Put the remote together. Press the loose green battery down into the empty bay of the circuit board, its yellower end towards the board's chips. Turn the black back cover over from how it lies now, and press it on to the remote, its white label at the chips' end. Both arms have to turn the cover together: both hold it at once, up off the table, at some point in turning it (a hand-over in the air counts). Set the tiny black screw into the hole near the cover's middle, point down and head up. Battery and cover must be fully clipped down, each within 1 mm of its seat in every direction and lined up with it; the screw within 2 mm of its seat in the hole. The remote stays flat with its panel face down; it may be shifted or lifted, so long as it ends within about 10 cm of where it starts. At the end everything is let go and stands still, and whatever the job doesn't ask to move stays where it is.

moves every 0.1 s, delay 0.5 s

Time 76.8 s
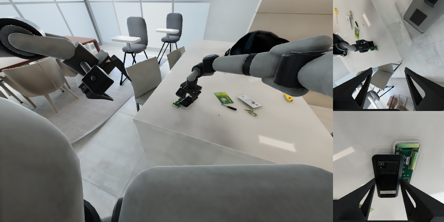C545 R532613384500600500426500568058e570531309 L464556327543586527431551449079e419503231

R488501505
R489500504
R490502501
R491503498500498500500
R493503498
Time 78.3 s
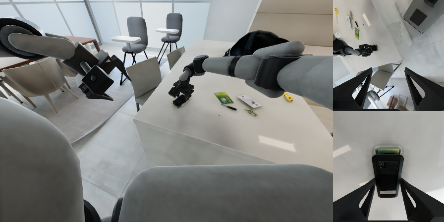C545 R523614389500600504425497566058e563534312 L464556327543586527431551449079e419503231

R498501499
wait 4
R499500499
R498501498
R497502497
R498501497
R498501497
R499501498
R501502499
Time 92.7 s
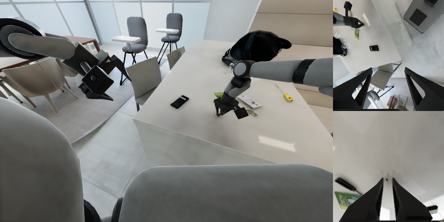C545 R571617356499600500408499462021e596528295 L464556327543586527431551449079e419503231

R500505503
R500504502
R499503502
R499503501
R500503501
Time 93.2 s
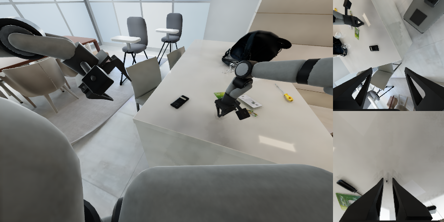C545 R571617355498600500408498462021e597527294 L464556327543586527431551449079e419503231

R500503501
R500503500
R499503500e496498502
R500502501e496497502
R500501501
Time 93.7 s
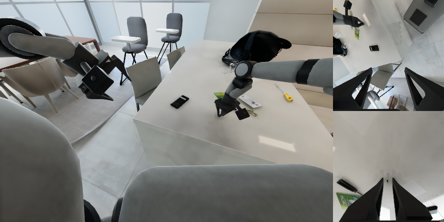C545 R571618356499600501407499462021e597528294 L464556327543586527431551449079e419503231

hold
R499501500
R499500500
R499501500
hold
R500502500
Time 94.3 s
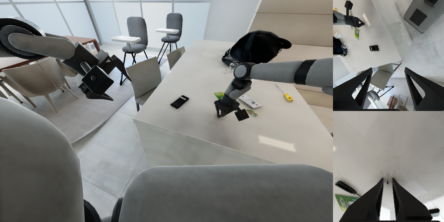C545 R571619356500600501407500462021e596527294 L464556327543586527431551449079e419503231

R500502500
R500502500
R500503500
R500503500
R500504500
R500500500
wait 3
R500499500
R501497501
R500496501
R498495501
R498499502
R500501501
R502503501
R502502501
R501502501
hold
R500502500
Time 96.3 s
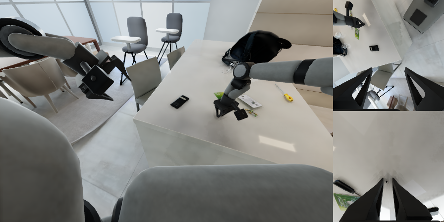C545 R571619357499600501407499462021e596527295 L464556327543586527431551449079e419503231

R500500500
hold
R500499500
R500499500
hold
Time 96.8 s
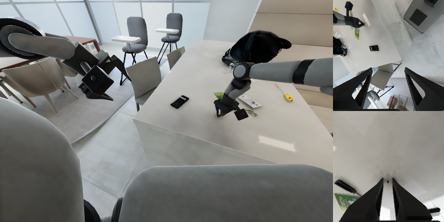C545 R571619357499600501407500462021e596528295 L464556327543586527431551449079e419503231

R500499500500500500495
R500499500500500500495
R500499499500500500495
R500499499500500500495
R501499500500500500495
R501500500500500500495
R501500500500500500495
R500499500500500500495
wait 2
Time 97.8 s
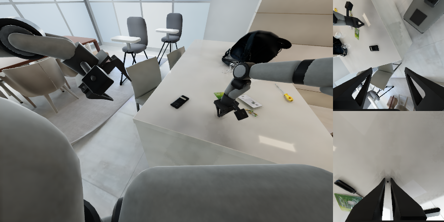C545 R571619357499600501407500462010e596528295 L464556327543586527431551449079e419503231

hold
R500496500500500500508
R500491501
R499484501
R499478501
R499479502
R501484502
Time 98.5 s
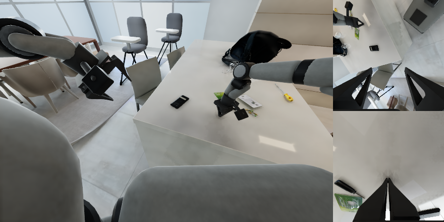C545 R571619357500600501408500462002e596527295 L464556327543586527431551449079e419503231

R501492500
R501497500
hold
hold
hold
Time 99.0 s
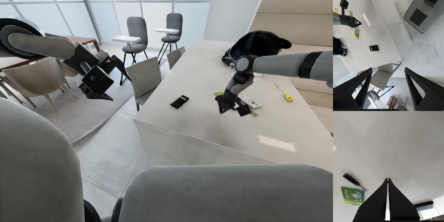C545 R571612357499600500408500462002e595524294 L464556327543586527431551449079e419503231

R500497500
R499494501500502501500
R496493502498505503500
R494493504497508503500
R492495506495512504500
R484497507493513507500
R484500507492514507500
R485501507492515507500
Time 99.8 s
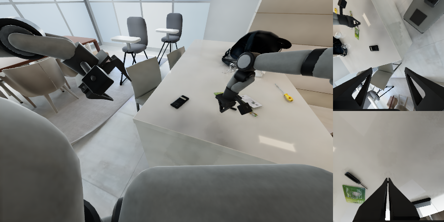C545 R570609356497600499407496465002e594523294 L464556327543586527431551449079e419503231

R484502506492515507500
R485502506492515507500
R485502505492515507500
R484502506492515507500
R485503505492515506500
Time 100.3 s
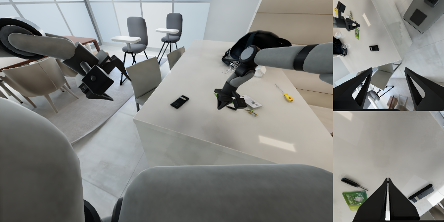C545 R565607360483598490402482491002e588524299 L464556327543586527431551449079e419503231

R484503506492515506500
R485503505491515507500
R484502506492515507500
R486505504491515506500
R487505505491516506500
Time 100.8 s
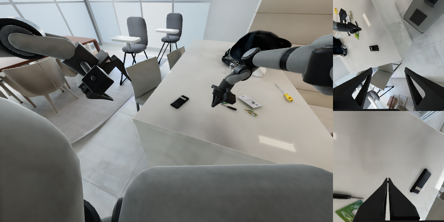C545 R558606364466593484407470522002e579527304 L464556327543586527431551449079e419503231

R488504505491516507500
R494506504491516506500
R493505505491517506500
R489503505491517507500
R489503504491516507500
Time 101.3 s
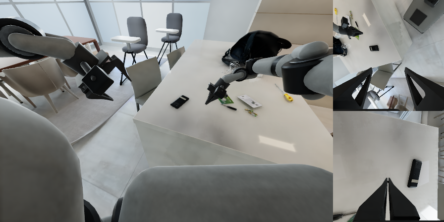C545 R548605367448584483422462550002e575532306 L464556327543586527431551449079e419503231

R491504505491516506500
R491504505491517507500
R489504505491517507500
R490504505491517507500
R490504506491517507500
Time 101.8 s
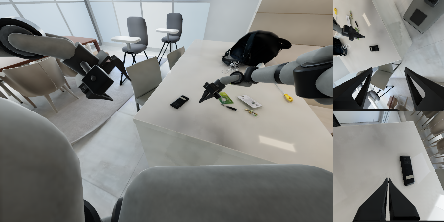C545 R542605371434574488445462574002e581532304 L464556327543586527431551449079e419503231

R490504506491517507500
R490504506491517507500
R490504505491517507500
R490504506491517507500
R491505506491516506500
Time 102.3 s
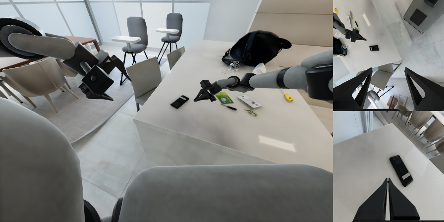C545 R536606374422563498473470591002e585532302 L464556327543586527431551449079e419503231

R490505506491516507500
R490505505491517507500e508504496
R490505505491517507500
R491506507493513506500
R493506508495510504500
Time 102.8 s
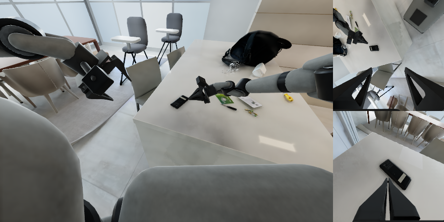C545 R529605378416552513504482598002e587532300 L464556327543586527431551449079e419503231

R494506505496506502500
R495507504497503501500
R493506503
R494506503499502501500
R497507503
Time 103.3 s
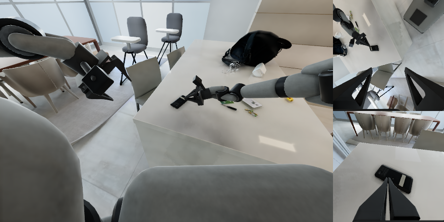C545 R525607381415546528529496596002e589533299 L464556327543586527431551449079e419503231

R498507504
R497506504
R498505502
R498504500
R499504501
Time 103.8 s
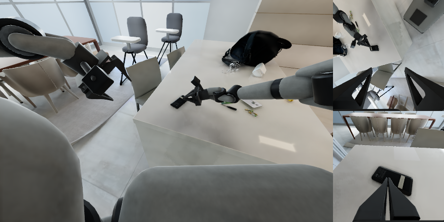C545 R523609382415545529532498595002e588535300 L464556327543586527431551449079e419503231

R499503501
R498503500
R499503499
R499503499
R499502499
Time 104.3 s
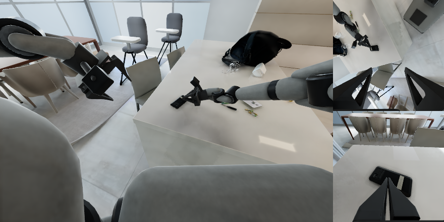C545 R522610384416544530533498594002e587536301 L464556327543586527431551449079e419503231

hold
hold
hold
R499502501
R498503501
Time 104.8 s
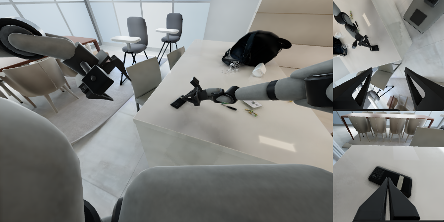C545 R522611384416545530533499594002e587537301 L464556327543586527431551449079e419503231

R498504502
R498504502
R498504503
R498504502
R498503502
R499502501
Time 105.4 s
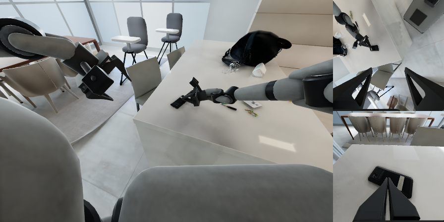C545 R521612384416545530533499594002e586537302 L464556327543586527431551449079e419503231

hold
hold
hold
R501501501
R500502502
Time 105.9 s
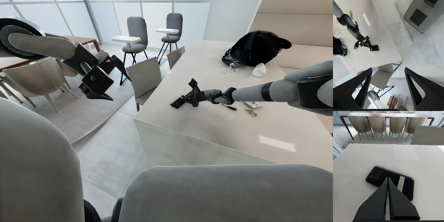C545 R521613385416545530533499594002e585539303 L464556327543586527431551449079e419503231

R499503501
R498503500
R498503499
R500503500
hold
hold
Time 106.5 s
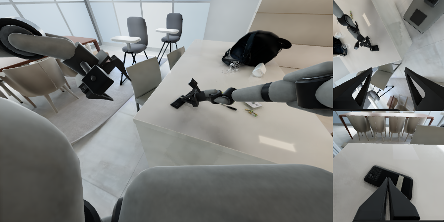C545 R521614386416545531534499594002e585540303 L464556327543586527431551449079e419503231

hold
hold
hold
hold
hold
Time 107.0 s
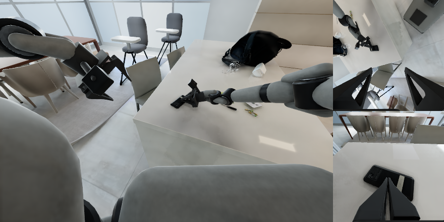C545 R521615386416545531534499594002e584540303 L464556327543586527431551449079e419503231

R500501499499500500515
R499500499499500500515
R500500500500500500510
hold
hold
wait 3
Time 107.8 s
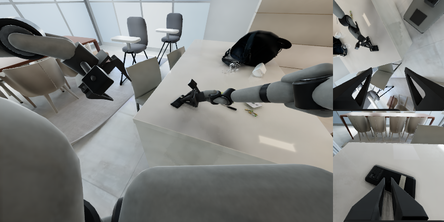C545 R521615385416545530533499594015e585540303 L464556327543586527431551449079e419503231

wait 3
R500496500
R500492500
R508481497500500500540
R516472495500501500540
R525472497501501499532
R525480496500501498513
R515491496499501499505
R505498496
R502500498
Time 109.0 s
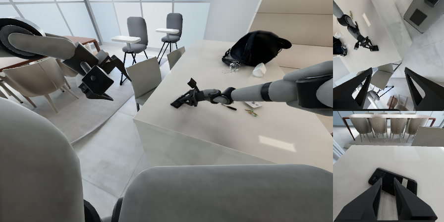C545 R520609384415543529532500595048e586538302 L464556327543586528431551449079e419503231

R500501498
R501502498
R501502498
R501501498
hold
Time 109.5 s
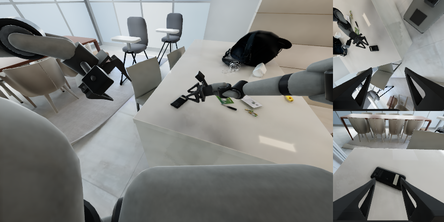C545 R527603384416544531534498594060e590531298 L464556327543586527431551449079e419503231

hold
hold
hold
hold
hold
